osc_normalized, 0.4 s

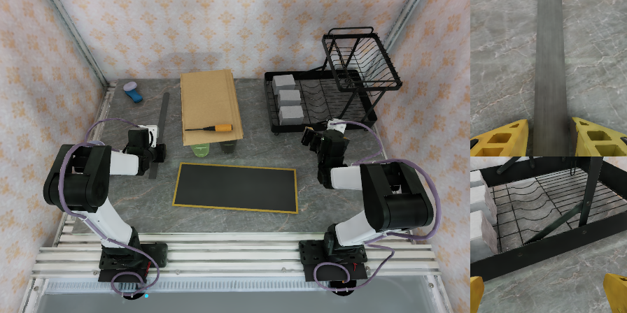R 384 -330 95, 88 -23 -41, -29 -95 -9, 96. L 388 286 13, 68 -1 -73, -2 -100 0, 35. Camera -131 -2 854, 49 -1 -87, -2 -100 0

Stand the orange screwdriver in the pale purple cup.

[0.000, 0.000, 0.000, 0.000, 0.000, 0.000, -1.00, -0.030, -0.001, 0.196, 0.003, 0.003, 0.001, -0.10]
